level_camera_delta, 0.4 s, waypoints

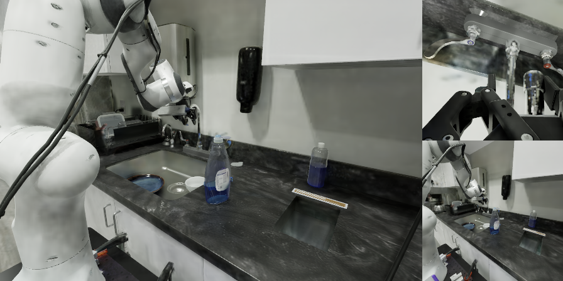R -110 202 1053, 29 79 54, -93 10 36, 56. Camera 558, 0 27 96, 100 -1 0

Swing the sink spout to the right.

R541496487497469491499
